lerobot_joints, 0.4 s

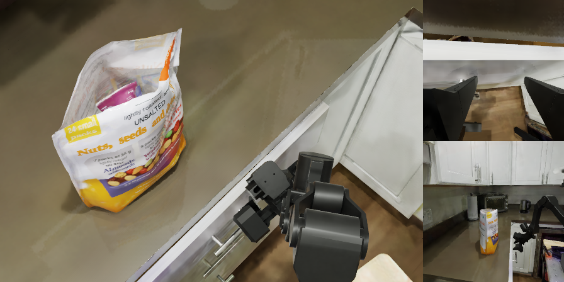R joints -45 141 59 28 -22 -47, 364 -275 -82, 65 -12 -75, 7 -97 21, 70. Camera 60 66 988, 37 -26 -89, -57 -82 0
{"j1.pos": -45.3, "j2.pos": 140.8, "j3.pos": 59.1, "j4.pos": 27.6, "j5.pos": -22.4, "j6.pos": -46.9, "grip.pos": 82}

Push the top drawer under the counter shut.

{"j1.pos": -42.6, "j2.pos": 143.4, "j3.pos": 59.7, "j4.pos": 35.7, "j5.pos": -21.5, "j6.pos": -43.3, "grip.pos": 81}
